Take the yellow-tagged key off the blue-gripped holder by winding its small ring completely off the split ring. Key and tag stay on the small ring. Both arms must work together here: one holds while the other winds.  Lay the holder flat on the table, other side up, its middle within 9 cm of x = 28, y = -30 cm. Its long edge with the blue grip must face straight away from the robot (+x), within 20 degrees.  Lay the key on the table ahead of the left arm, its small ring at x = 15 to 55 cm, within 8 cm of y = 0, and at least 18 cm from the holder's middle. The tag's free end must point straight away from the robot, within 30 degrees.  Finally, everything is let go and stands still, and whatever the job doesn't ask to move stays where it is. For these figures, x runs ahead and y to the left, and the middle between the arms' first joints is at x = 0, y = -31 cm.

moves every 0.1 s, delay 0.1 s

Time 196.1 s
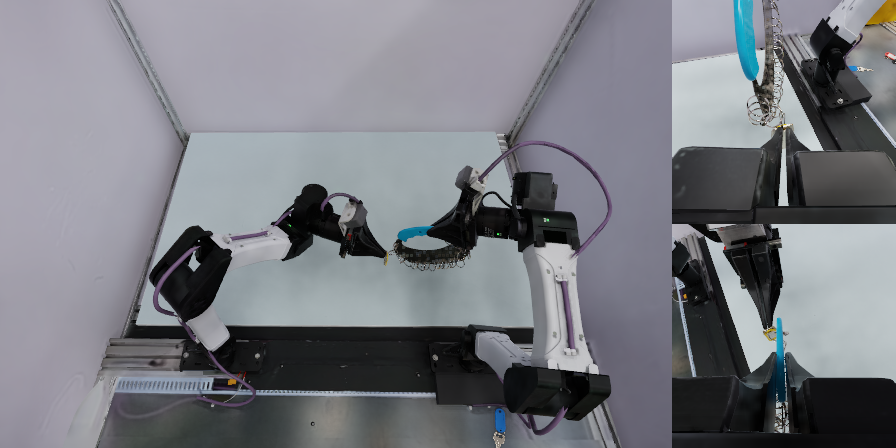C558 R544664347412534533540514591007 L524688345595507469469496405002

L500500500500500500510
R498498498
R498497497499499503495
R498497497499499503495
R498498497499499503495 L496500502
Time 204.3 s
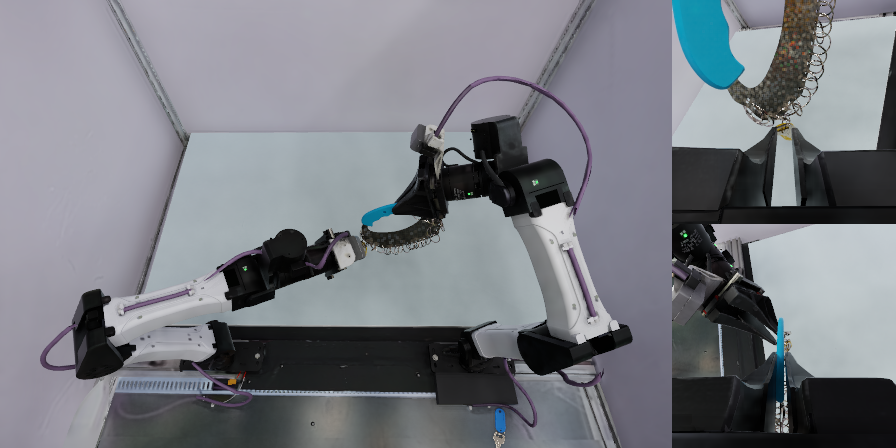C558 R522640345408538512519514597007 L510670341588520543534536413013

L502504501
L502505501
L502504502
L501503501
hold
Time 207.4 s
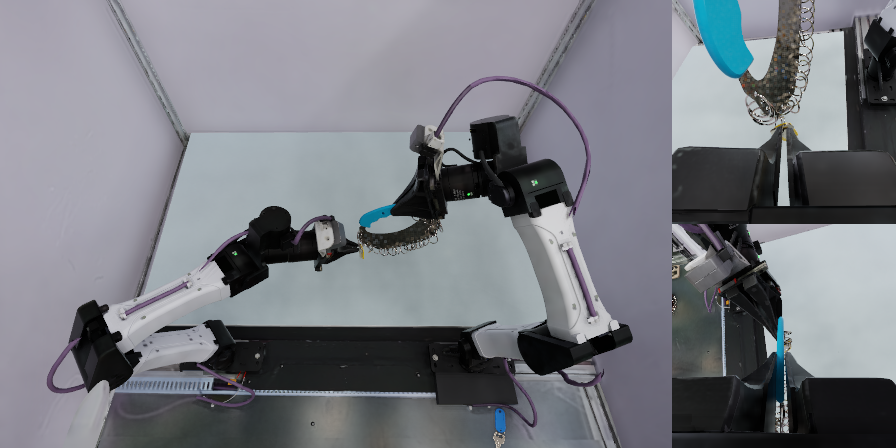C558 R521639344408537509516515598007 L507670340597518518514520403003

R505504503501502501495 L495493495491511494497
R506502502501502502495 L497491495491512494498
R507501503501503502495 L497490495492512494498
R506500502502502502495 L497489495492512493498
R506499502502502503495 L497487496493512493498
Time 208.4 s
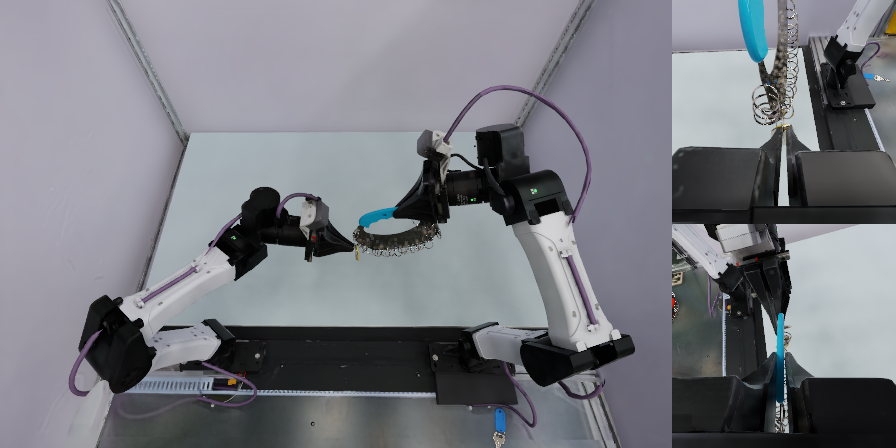C558 R523641344406532510516516597007 L505670341599511496496501400003

R504498501 L497484495498508495498
R503497501 L497483495500505495498
R502499501 L498484497501504496498
L498485498501503496498
L498486499502503497498
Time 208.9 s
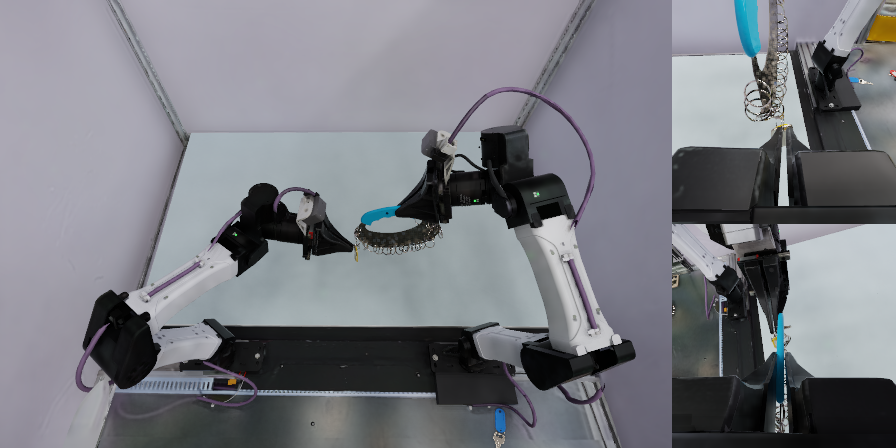C558 R524641345406531512518515597007 L504669340599508489489496401002

L498487499502502497498
L499489499502502497498
R501502501 L500490500502501498498
R501503501 L500492500
R501503502 L501492500
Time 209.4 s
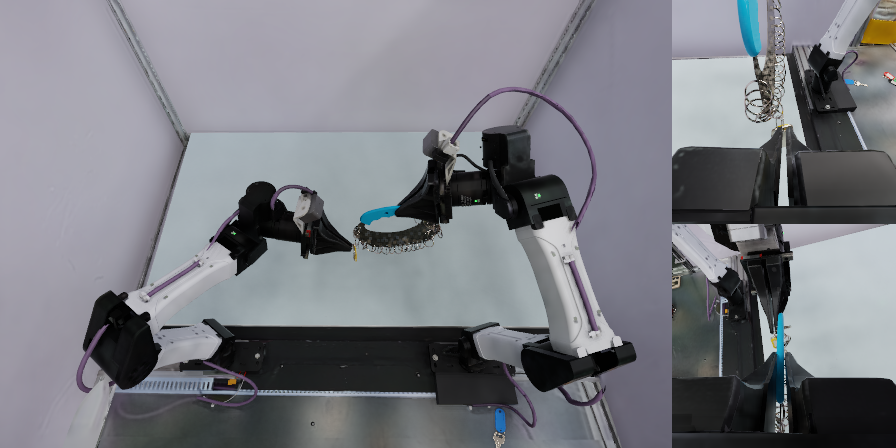C558 R524640344405529512516514598007 L504668340599506487487495401002

R501504501 L501494501
R501504501 L501495501
R501504501 L501496501
R501504500 L501497501
R500503500 L500498501
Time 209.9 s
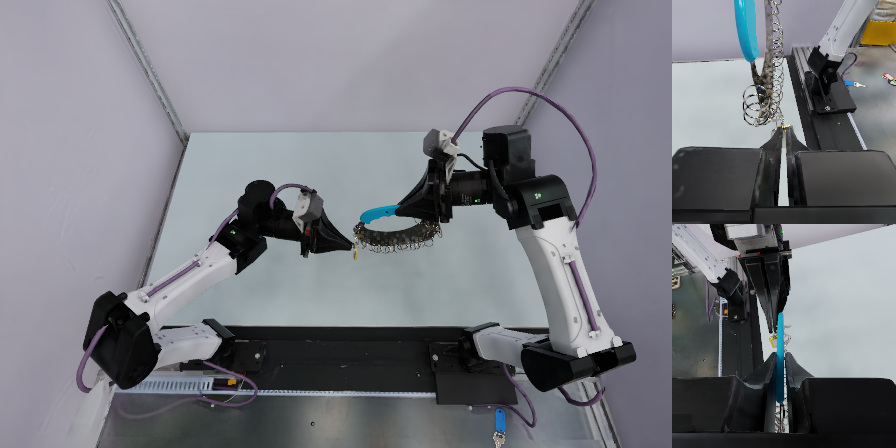C558 R524640345405529512516513598007 L504667340599506487487496401002

R500503500
R499502499 L500504500
L500505500
L500505500
L500505500
L500505500
L500505500
L500504500
L500504499
L499503500
L498502500499500499499
L497500500
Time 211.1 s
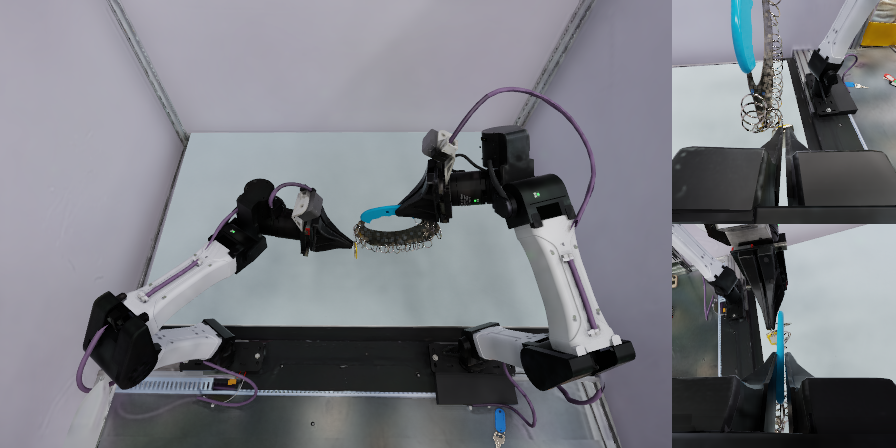C558 R524641345406530513518514597007 L504665340599505486487497401001

L496499500499500498499
R500498499 L495497500
R500498499 L494496501499500497499
R500498499 L493495501499500497499
R500498499 L493494502499500496499
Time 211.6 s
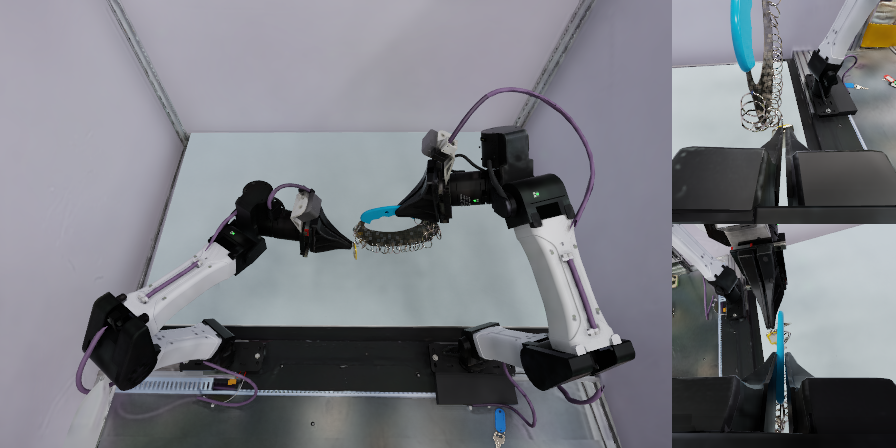C558 R524642345406531513518515597007 L504665340599504487487497401001

R500498499 L493493502500500496499
R500498499 L494492502500499496499
R500498499 L494492502500500496499
R500498499 L494492502500500496499
R501498499 L494492503501500495499
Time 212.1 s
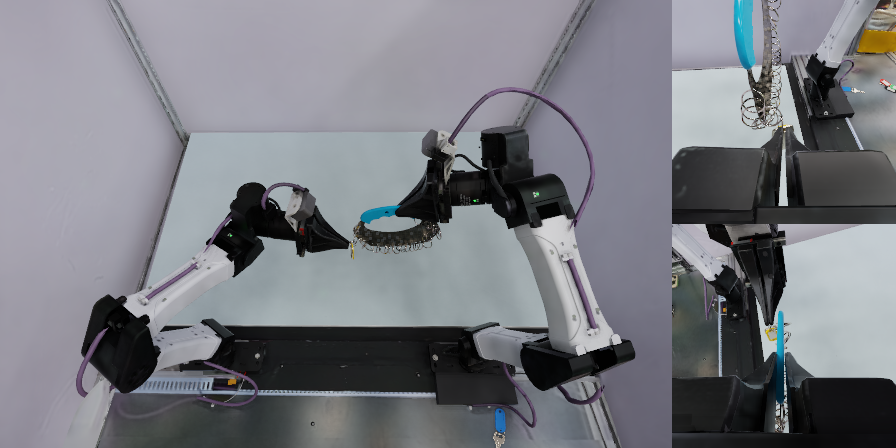C558 R524642345406531513518515597007 L502665340599501486486496401001

R501499499500499502495 L495491503501500495499
R501500498 L495491504501499494499
R502500498500499503495 L495491504501499494499
R502500498501499504495 L495494504500499494499
R501497498503499505495 L496500503497500496499
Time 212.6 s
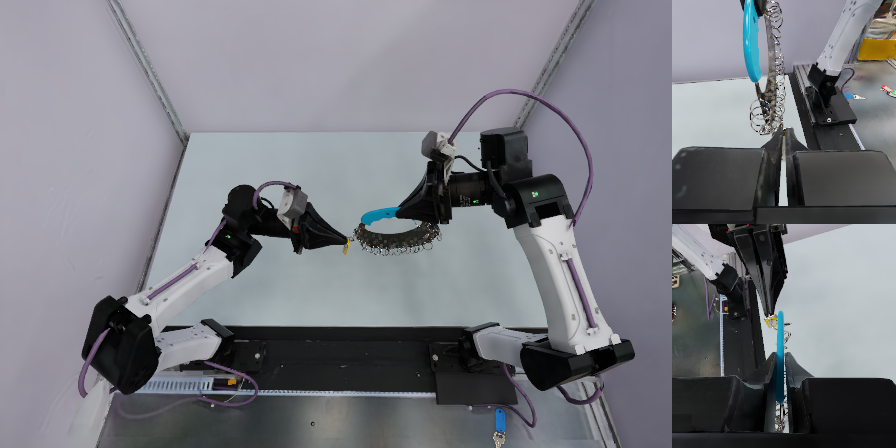C558 R524643345406531511517518597007 L501661341599494486486501401001

R502494502505500505495 L496505503494500498499
R503494505505501505495 L496505504494500498499
R503495507504502504495 L497507505494500499499
R502497507503502503495 L498509505494500501499
R502496507504502501495 L499509505494500502499
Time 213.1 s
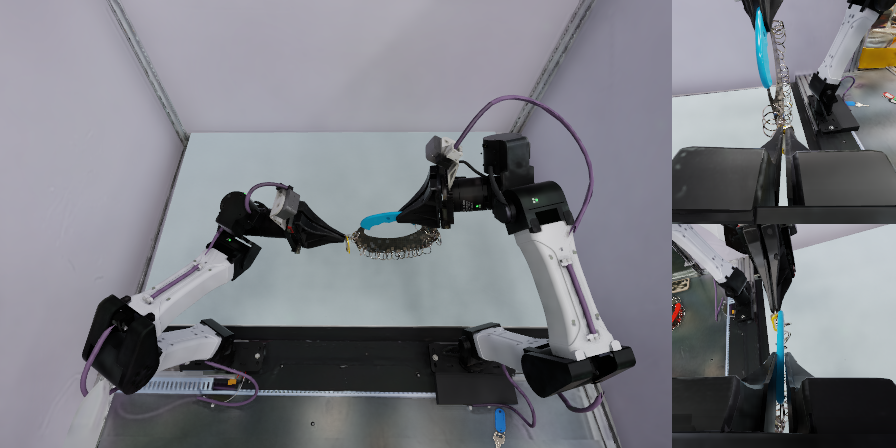C558 R524643343404527509514518597007 L500659340598489486486503401001

R502496507504502501495 L499509505494500502499
R502496507504502501495 L499510505494500502499
R502496507503502501495 L499510505494500502499
R501497505503502501495 L500509502495500502499
R500498503 L500508500496500502499
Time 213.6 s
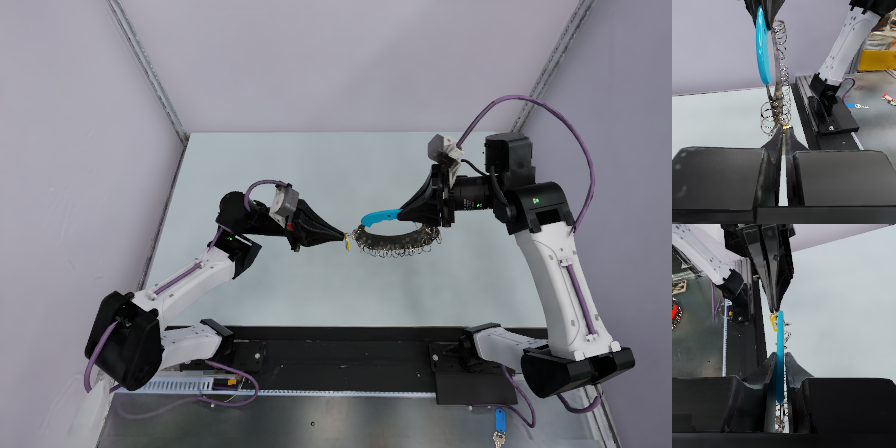C558 R525643344404526511516517597007 L499659342598488487487501401001

R500498502 L501507499497500502499
R500496501 L501506499497500502499
R499496500 L501505500498500502499
R499497499 L501504500
R499497499 L501503500
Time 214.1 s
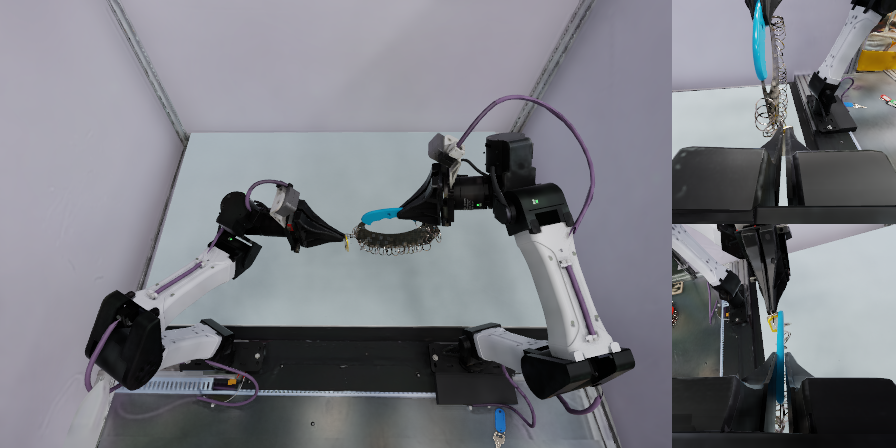C558 R525643345404525513517516597007 L499660342599489487487499401001

R499498498 L501502500
R499498498
R499499498
hold
hold
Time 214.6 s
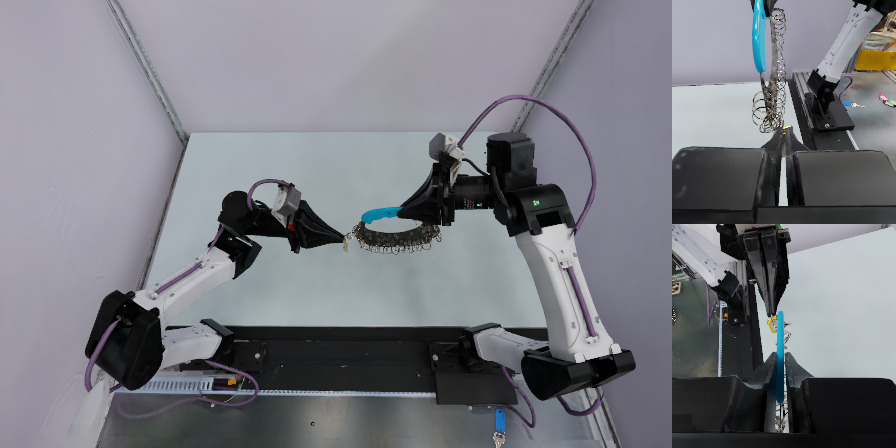C558 R525642345404525513517515597007 L499662342599490487487496401001

L500498499
L500498500
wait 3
L500499500
L500501500
L500502500
L500503500
L500503500500500499514
L500503500500500499512
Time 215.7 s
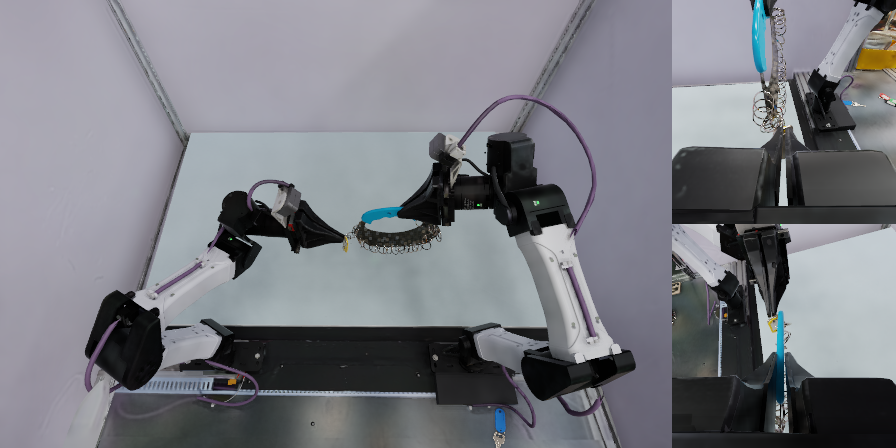C558 R525642345404525513517515597007 L499662342599490487487497401002

L500504500500500500510
L501503500
L501504500
L501504500
L496505502
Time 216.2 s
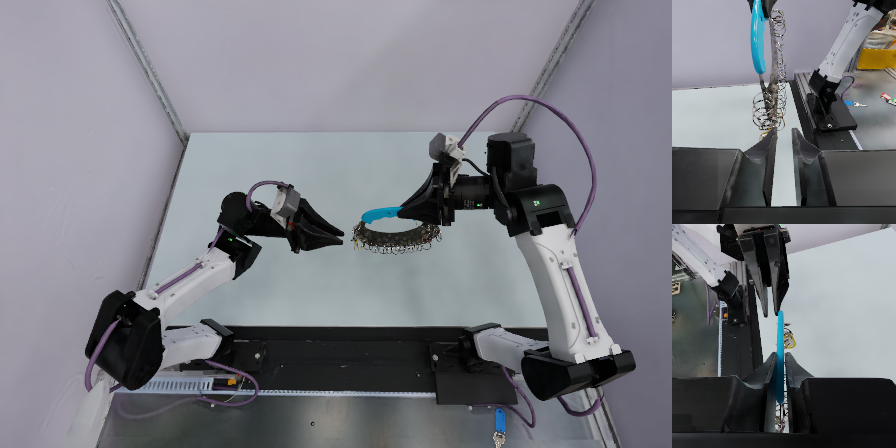C558 R525642345404525513517515597007 L499661342599489487487499401013

L492504502
L491503502
L492501501501498505500
L493501500502497510500
L494501499503495515500
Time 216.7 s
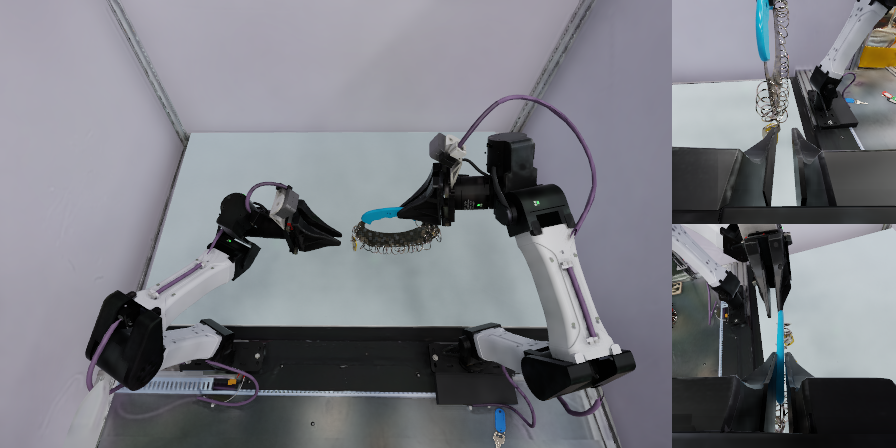C558 R525642345404525513517515597007 L498664342599492489488497401013

L495497500505494517500
L497501501505493519500
L498509500503492521500
L499513499502492522500
L498511499503492522500
